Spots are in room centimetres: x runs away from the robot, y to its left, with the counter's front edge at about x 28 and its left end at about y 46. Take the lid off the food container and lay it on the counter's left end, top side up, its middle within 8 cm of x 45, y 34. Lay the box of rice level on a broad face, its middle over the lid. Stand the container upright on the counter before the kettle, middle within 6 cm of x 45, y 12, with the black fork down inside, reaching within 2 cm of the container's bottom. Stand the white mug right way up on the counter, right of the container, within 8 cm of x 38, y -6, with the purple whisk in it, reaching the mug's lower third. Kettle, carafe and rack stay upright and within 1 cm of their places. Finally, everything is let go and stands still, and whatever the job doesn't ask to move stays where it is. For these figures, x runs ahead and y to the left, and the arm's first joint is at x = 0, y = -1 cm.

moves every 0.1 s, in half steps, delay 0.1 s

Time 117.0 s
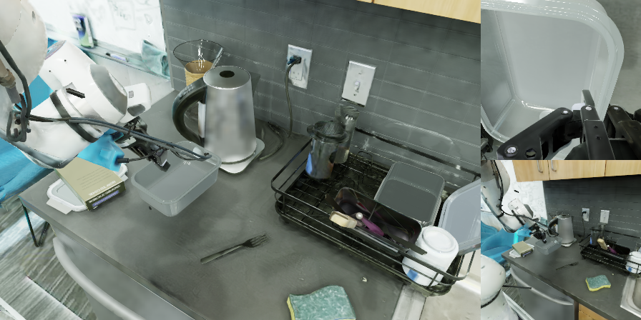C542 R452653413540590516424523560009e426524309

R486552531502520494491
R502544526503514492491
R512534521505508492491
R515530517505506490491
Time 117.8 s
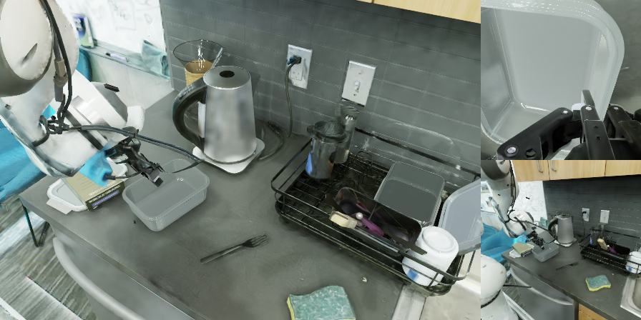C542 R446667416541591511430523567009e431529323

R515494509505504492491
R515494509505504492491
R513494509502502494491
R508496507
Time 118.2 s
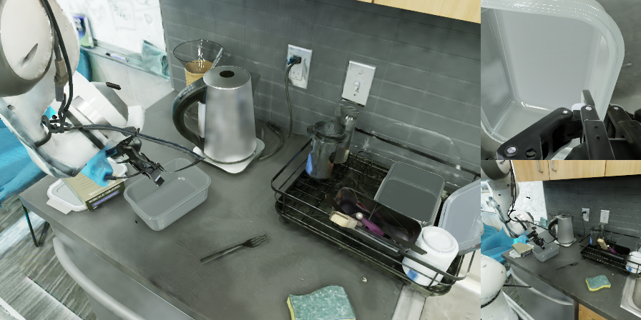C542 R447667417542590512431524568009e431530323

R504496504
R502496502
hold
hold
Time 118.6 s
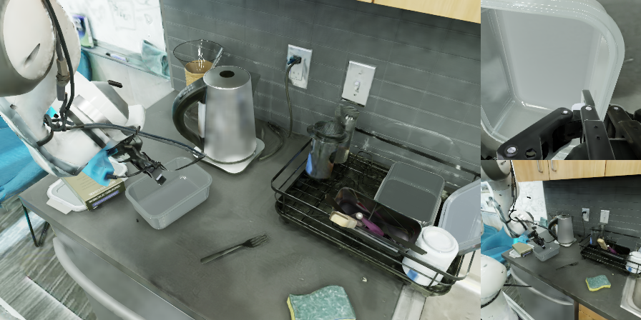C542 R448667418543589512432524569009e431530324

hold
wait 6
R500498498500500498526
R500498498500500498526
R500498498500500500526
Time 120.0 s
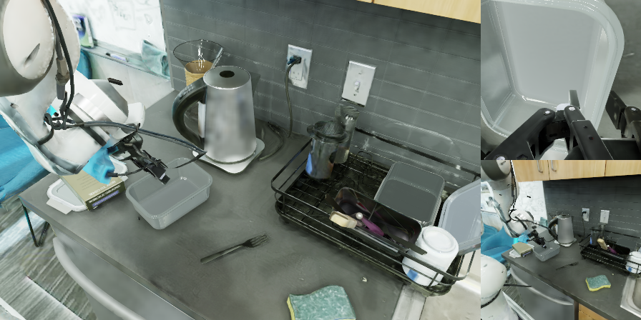C542 R449666418544589512431525568035e431530324

R497504492
R497504492
R496502494
R496500496
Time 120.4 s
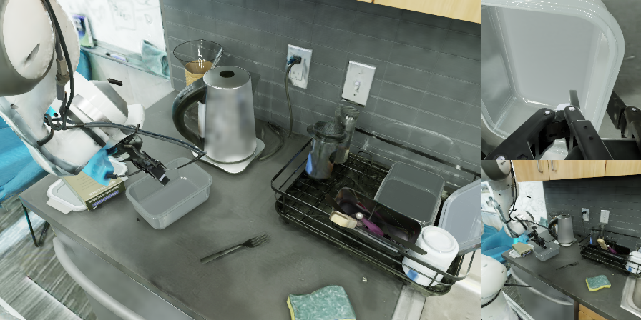C542 R448667418544589512432525569035e431530324

hold
R488472497
R476448494
R469426488500502502500
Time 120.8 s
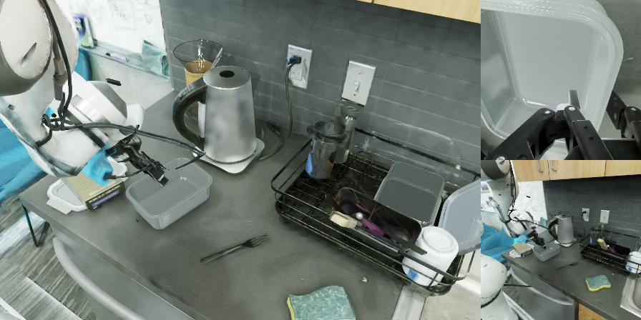C542 R448666418544589513432524569035e430529322

R463412479
R502408450495512512500
R540410425495522520500
R592440399496524526510
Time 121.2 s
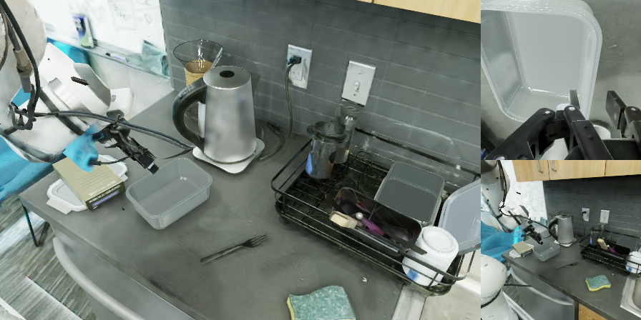C542 R444654415541590512435520573035e426525312

R629470381500524526510
R646504373504522526514
R646526371506522525505
R638538378506522525508
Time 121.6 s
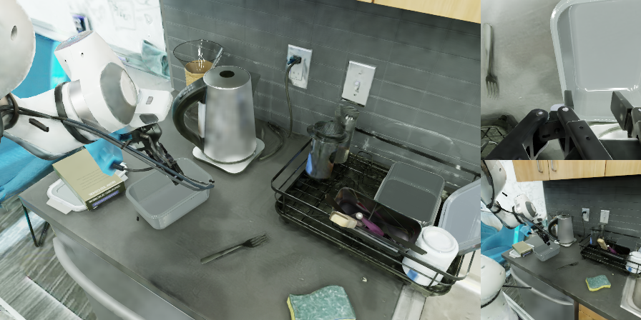C542 R463649399532595508444512582047e424522298

R629540385504520522500
R616536402504518520506
R605534416505516518500
R585534434503514516500
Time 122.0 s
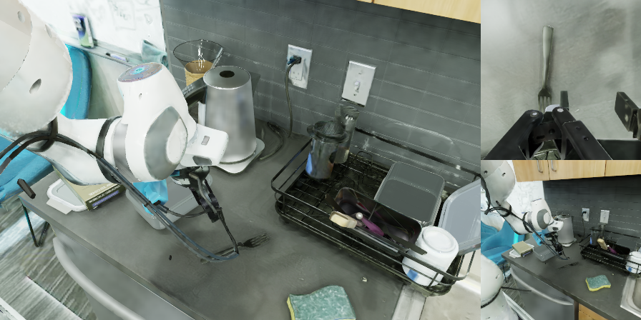C542 R484655380522597507454504589054e426522293

R572536449501512514500
R546530473501506510500
R527526492499500508500
R516522505498498506500
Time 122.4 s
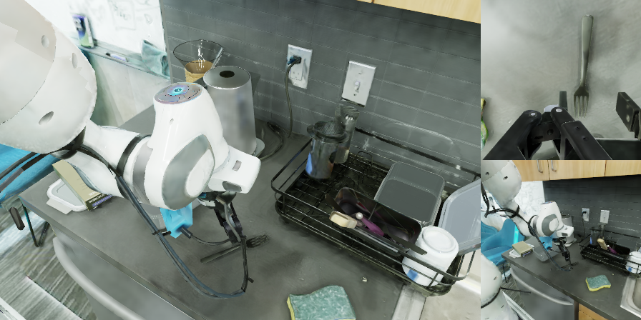C542 R493657372518598508461500592055e428522292

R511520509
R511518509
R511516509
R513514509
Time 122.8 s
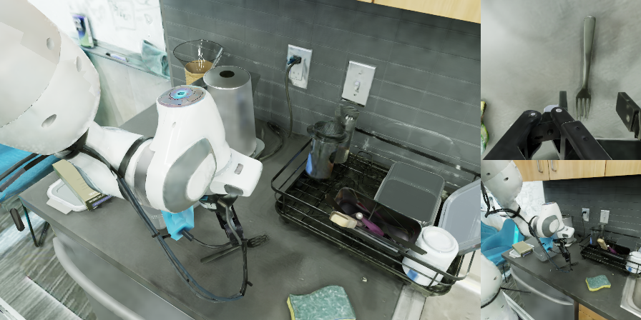C542 R493658371517598507461500592055e429522293

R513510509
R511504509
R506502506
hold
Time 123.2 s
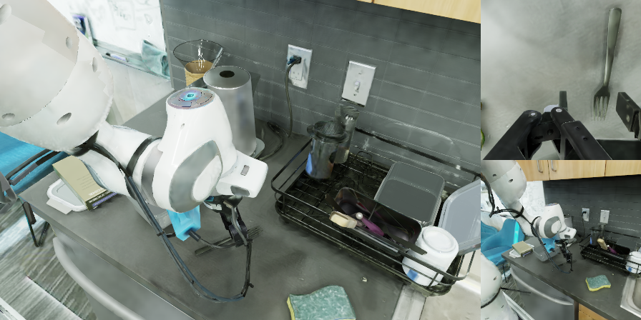C542 R495660372516599507460500592055e431522296

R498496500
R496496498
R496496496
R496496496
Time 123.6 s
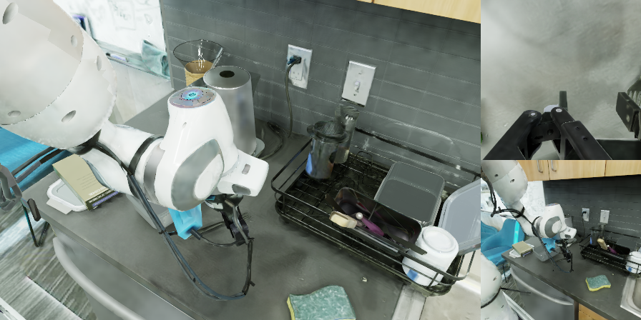C542 R495660373516599506460500592055e432522296

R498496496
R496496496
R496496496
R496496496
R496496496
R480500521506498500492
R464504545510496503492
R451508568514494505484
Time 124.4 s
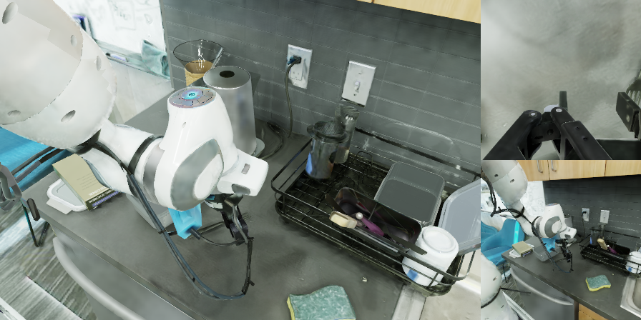C542 R494660374515599508460499592052e432522297

R442516580514492507491
R448530574512494507485
R459542567510494505492
R478562547504496502491
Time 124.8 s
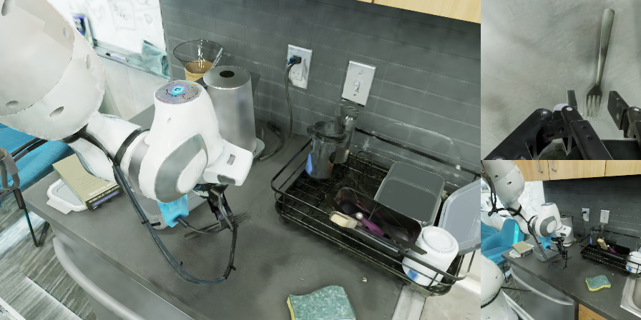C542 R486660384512598516457491590036e431523299

R492574529
R501576518
R503574516
R505554516
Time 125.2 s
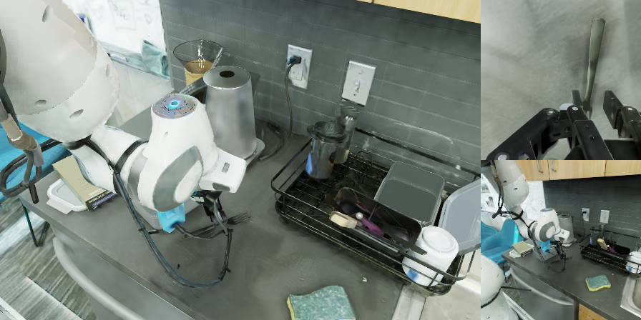C542 R483667387511598517456489589030e435524306

R505536516
R507522517
R505514514
R505512514
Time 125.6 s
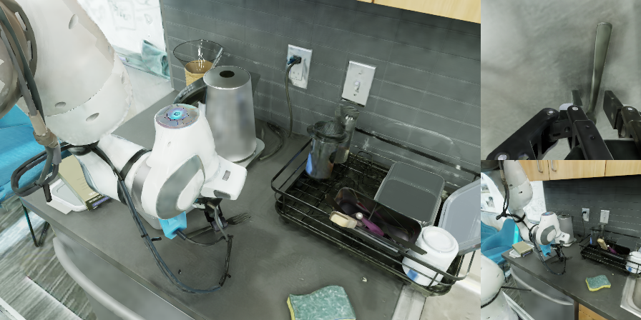C542 R484671387511598517456490589030e437526310

R503514512
R503514512
R501512508
R502510506
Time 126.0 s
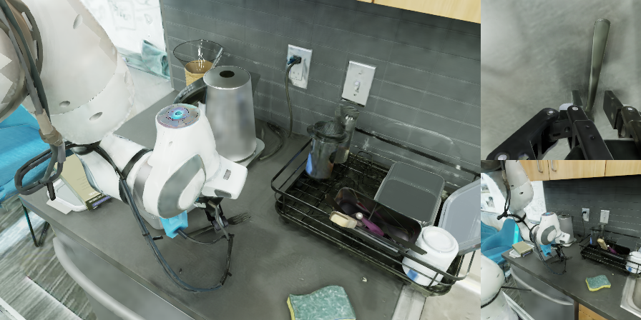C542 R484672388511598517456490589030e438526311

R502504502
hold
R500498496
R500498496
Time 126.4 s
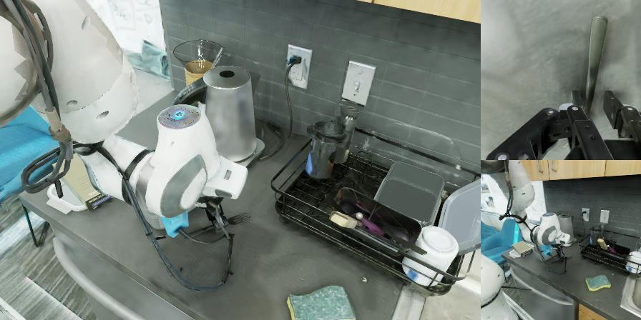C542 R484673389511598517456490589030e438527313

R500498496
R498498496
R498498496
R498498496
R498498496
R498498496
R498498496500500500470
R498498496500500500470
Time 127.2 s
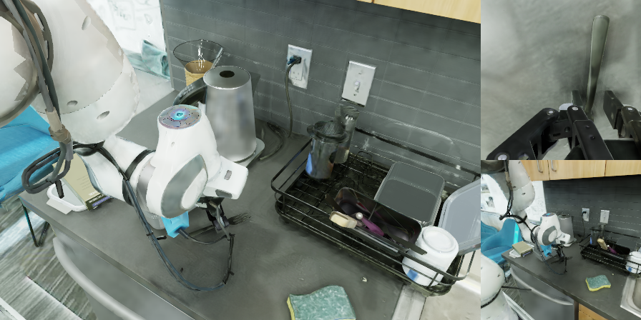C542 R484673389511598517456490589030e438527313

R498498496500500500470
R498498496500500500486
R498498498500500500493
R498498498500500500493
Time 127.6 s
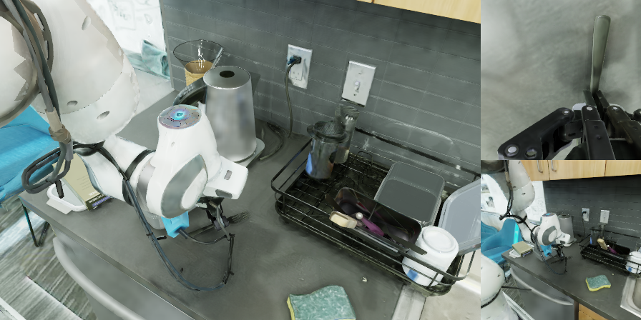C542 R484673389511598517456490589008e438527312

R498498498500500500493
R498498498
R498498498
R498498498
R498498498
R498478498
R498458498
R492428499500496504493
R484400505500492506493
R454378527495486514493
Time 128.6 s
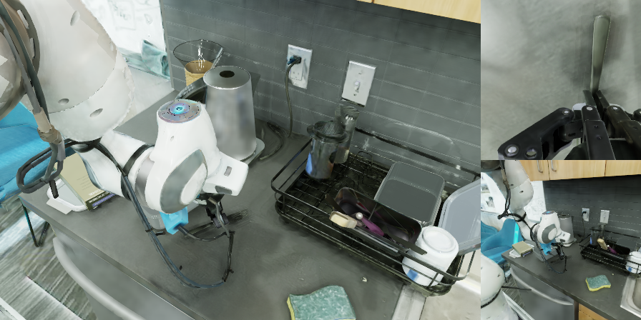C542 R484669388511598516456491589008e436525309

R426366549493482519493
R392388576488482527493
R371416591483484533493
R371462593483486537493
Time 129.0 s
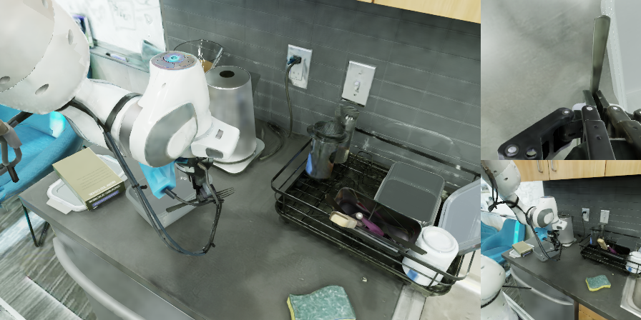C542 R474652392501600510453492588008e429522298

R379494589483488539493
R416536574488490531493
R447568562490492525493
R474588550495492518493
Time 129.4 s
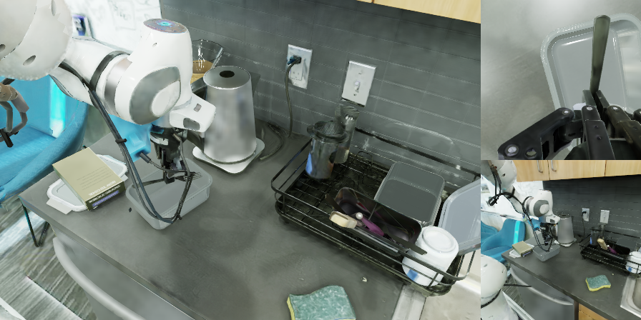C542 R457649400487599501450492587008e429523302

R487594541499494514493
R491584541501494510493
R491572539503494508493
R491546537506496506493
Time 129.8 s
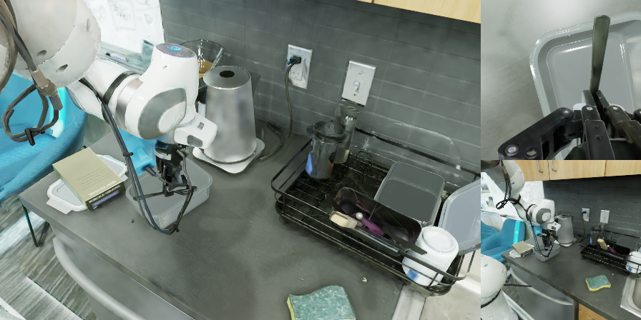C542 R455661400483599497450494586008e432525312

R491526537506496506493
R491512537506496506493
R489510535506496506493
R489510535506496506493
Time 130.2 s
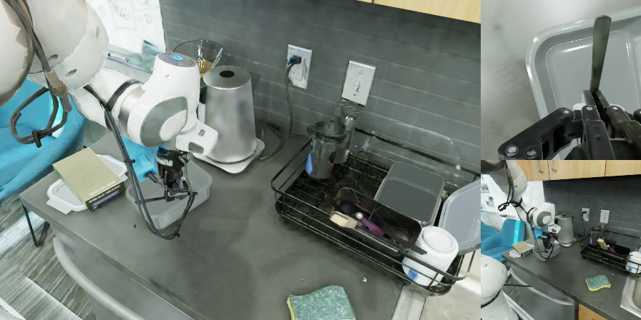C542 R455664401483599497450494586008e433527315

R489510535506496506493
R494510530504496506493
R498510522
R501506512
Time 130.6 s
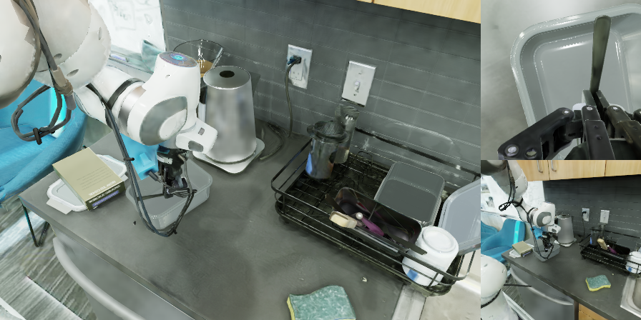C542 R454665404481598499449491585008e434527317

R502502504
hold
R500496494
R500496494
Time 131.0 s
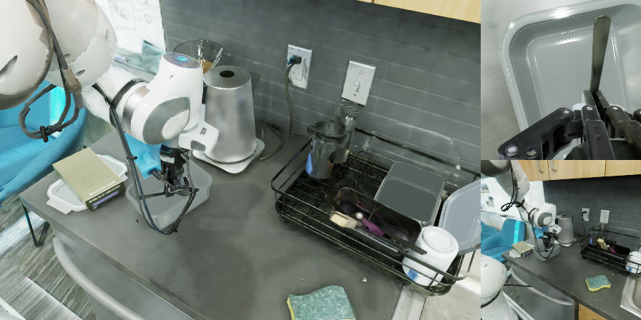C542 R454666406480598499448491585008e435528319

R500496494
R498496494
R498496494
R498496494
R498496494
R498496494
R498496494500500500514
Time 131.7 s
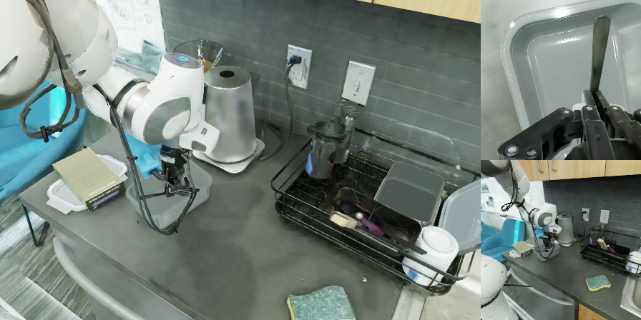C542 R454666406480598499449490585008e435528319

R498496494500500500514
R498496494500500500514
R498496494500500500506
R498496496
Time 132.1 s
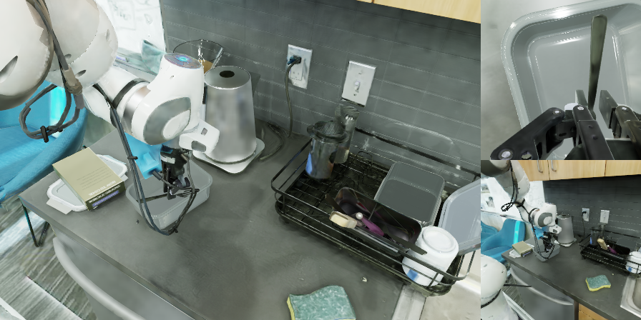C542 R454666406480598499449491585022e435528319

R498496496
R498496498
hold
hold
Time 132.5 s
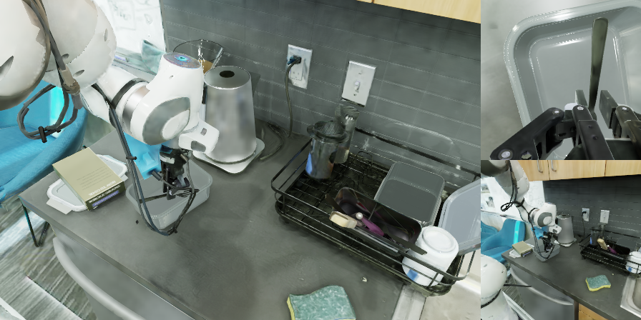C542 R454666405480598499449491585022e435528318

hold
hold
R502474500
R506448500
R514420501
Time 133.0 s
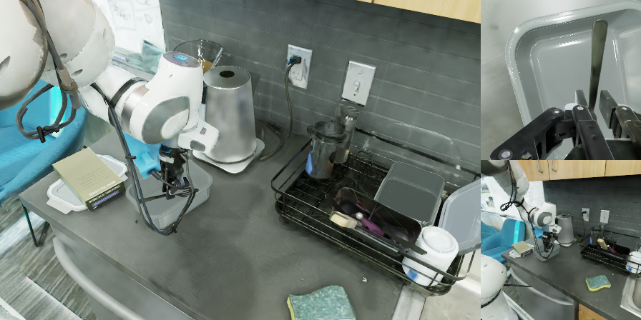C542 R454665405480598499448491585022e434527317

R522404502
R559396494502504496500
R593396485502506494500
R632400472505512488509
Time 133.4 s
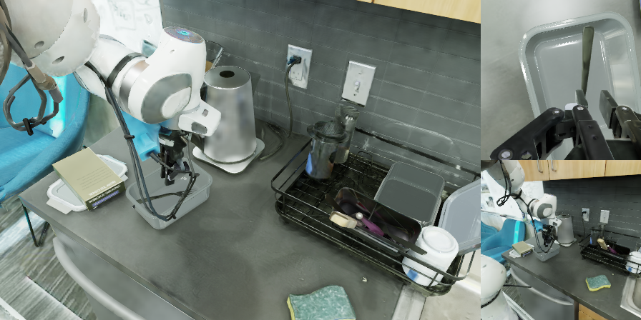C542 R456651404479598500449489585022e432525309

R655404464507514484509
R666410458509518481518
R666412454512522477510
R666416452514526471517
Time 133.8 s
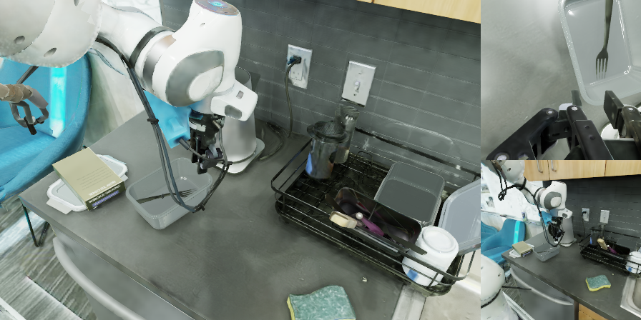C542 R478636399485599508456486589035e431523300

R666420450515528467509
R668428446515530465516
R669438441515534465509
R669452435513534465516
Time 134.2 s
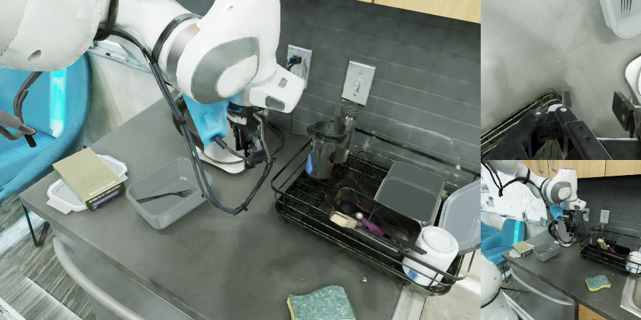C542 R502624391501598518466484593052e429522292

R670464433511534467509
R670478431506530470516
R672486431502528474509
R678500431496522480515
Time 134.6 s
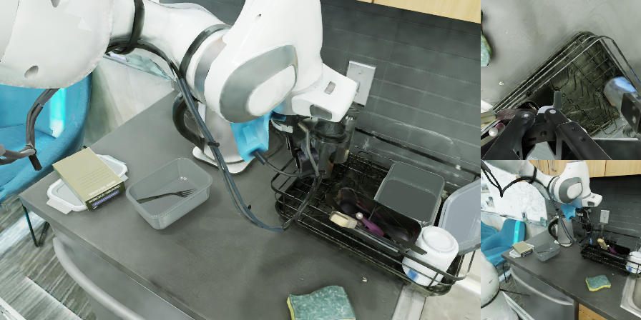C542 R527617379518596523477482596068e429522289

R685514438491518483508
R697528445485512489515
R707540447481508493508
R704550453478504498508
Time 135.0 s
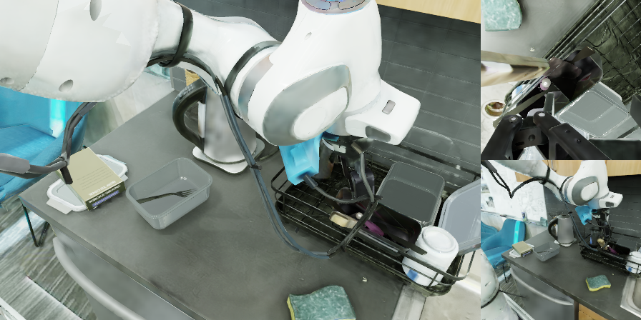C542 R548616366526594520485484598083e435523293

R698558457476500504500
R677562465477498508500
R663562472477496508500
R634566484481496509500
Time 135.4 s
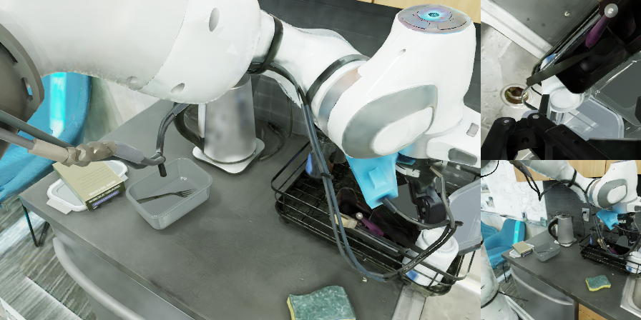C542 R572622357524596511486492599087e450528303

R611568490483496507500
R578552500488498505500
R556534506492498501500
R537520509494498500500
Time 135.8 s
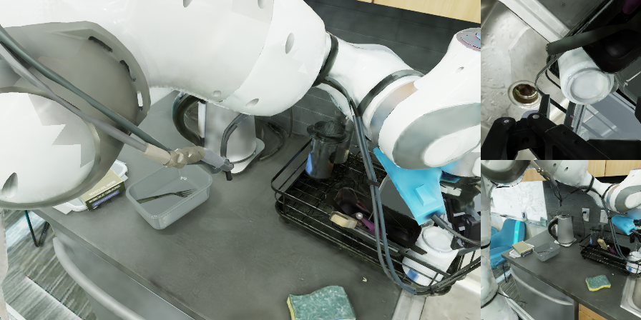C542 R584630353520598505485498599087e461534310

R527510508
R524510506
R524512506
R522514506
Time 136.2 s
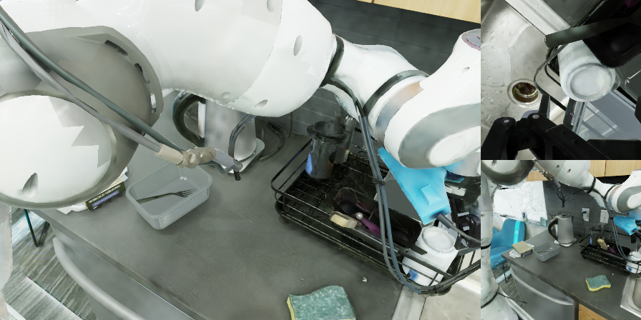C542 R585630354520598505484498599087e463536312

R520514503
R514510501
R506504500
hold
